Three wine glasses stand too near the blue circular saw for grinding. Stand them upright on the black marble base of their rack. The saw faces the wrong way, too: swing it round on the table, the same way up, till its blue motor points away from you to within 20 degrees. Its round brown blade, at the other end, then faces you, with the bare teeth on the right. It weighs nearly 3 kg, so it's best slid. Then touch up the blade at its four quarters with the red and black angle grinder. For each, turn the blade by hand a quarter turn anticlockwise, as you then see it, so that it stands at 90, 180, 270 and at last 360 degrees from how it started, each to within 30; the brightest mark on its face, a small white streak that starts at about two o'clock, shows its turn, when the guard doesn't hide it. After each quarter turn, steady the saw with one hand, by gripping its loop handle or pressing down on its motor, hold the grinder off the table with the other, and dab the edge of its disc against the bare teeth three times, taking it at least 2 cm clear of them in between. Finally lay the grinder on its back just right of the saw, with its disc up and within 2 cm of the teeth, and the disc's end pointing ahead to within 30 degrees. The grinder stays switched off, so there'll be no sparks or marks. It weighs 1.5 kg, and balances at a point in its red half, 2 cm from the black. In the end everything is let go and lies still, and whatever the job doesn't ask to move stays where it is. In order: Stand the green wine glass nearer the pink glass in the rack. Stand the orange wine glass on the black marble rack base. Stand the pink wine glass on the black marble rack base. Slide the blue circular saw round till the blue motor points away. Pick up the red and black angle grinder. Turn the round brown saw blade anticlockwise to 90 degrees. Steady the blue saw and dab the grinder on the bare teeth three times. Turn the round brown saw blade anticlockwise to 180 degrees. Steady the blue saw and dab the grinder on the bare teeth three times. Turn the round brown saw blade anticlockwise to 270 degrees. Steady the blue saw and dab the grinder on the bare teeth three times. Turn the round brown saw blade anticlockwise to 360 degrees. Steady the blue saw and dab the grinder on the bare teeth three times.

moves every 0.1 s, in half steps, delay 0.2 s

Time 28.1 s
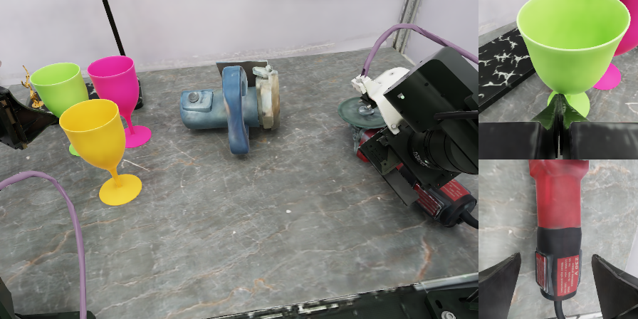C543 R566593342509566574581452533080 L408590381547510588588504453000

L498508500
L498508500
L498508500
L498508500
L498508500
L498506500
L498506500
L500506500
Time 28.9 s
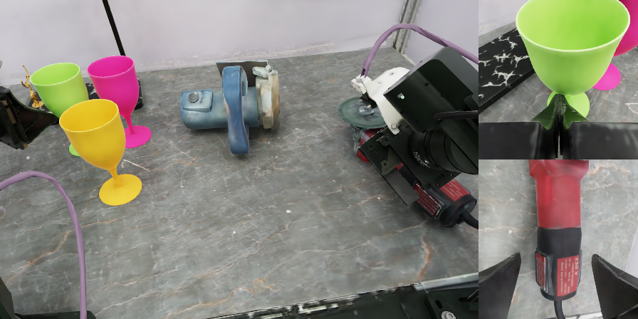C543 R566593342509566574581452533080 L408590381546510588588504453000

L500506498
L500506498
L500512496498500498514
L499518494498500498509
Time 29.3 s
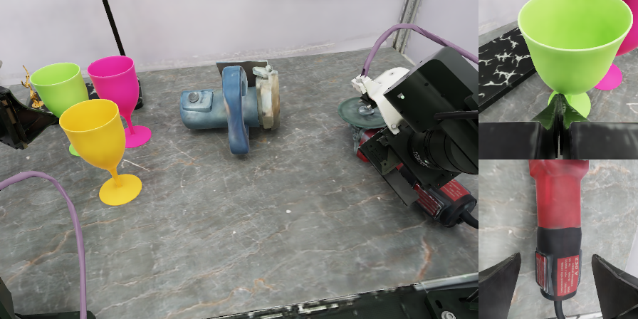C543 R566593342509566574581452533080 L408590382546510588589504454000

L497532490500502500524
L494538485502504500514
L496540487506510499529
L499534490508514499519
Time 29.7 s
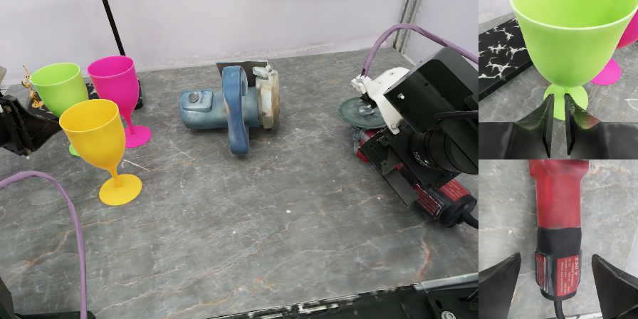C543 R566593342509566574581452533080 L409595381546512588589500454019

L501522494512516501513
L500500498514514504500
L498492502515514506518
L495490505515514506518
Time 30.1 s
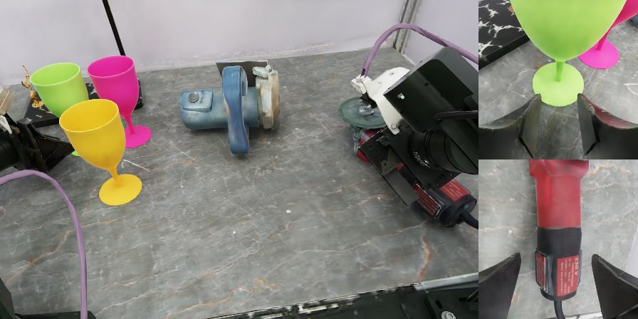C543 R566593342509566574581452533080 L410604378550513586587494451043

L493496505514514504512
L493498505512514503500
L493498505512514503500
L493496505512514503500
